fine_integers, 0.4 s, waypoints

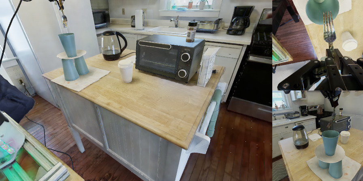R 505 218 400, -10 -42 -90, 96 -27 2, 11. Camera 11 -564 405, 70 47 -53, 54 -84 -3
50515,21788,39956,22457,16974,-4967,1087

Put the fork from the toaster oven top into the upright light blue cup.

49934,21578,40342,22769,16717,-5323,0
